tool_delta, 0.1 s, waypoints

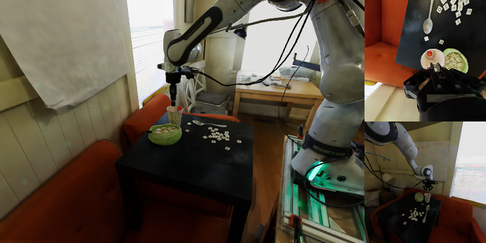R -44 375 902, 0 100 0, 4 0 -100, 17. Camera 518, 0 47 88, 100 0 0

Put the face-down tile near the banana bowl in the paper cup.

R497497518500500502483
